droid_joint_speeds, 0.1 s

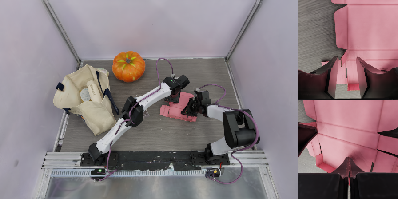R joints 8 86 32 -3 -21 32, 282 -188 17, 46 42 -78, -17 -82 -54, 0. L joints -52 152 146 -66 -13 -36, 351 -117 37, 35 -9 -93, -25 -97 0, 35. Camera -168 12 962, 50 1 -87, -1 -100 -2

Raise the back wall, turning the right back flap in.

[0.00, -0.01, -0.02, 0.02, 0.00, 0.00, 1.00, -0.01, -0.02, -0.07, 0.03, -0.02, 0.00, 0.61]
